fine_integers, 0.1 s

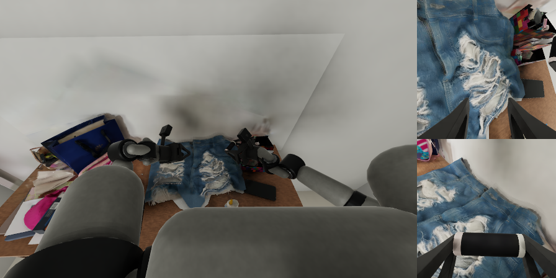R 488 -40 184, 59 72 -37, 80 -59 13, 62. L 446 160 191, 47 -61 -64, -25 -78 57, 38. Base. Camera 62 60 679, 69 0 -72, 0 -100 -1
48768,-3963,18376,-20117,-11298,-14569,6150,44611,16044,19061,23690,-1067,7171,3794,0,0,0

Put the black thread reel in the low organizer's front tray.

49016,-5537,18080,-21252,-10477,-14161,2034,44154,18378,18199,24363,-577,6954,4360,0,3,2
